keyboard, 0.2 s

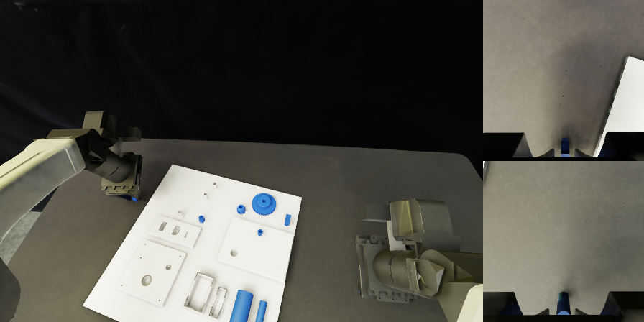R 232 525 102, 3 94 34, 100 0 -9, 31. L -299 549 326, 0 94 33, 100 -1 1, 24. Camera 569, -2 78 63, 100 3 0

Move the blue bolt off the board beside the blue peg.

R> r1 s1 x1 L> x1
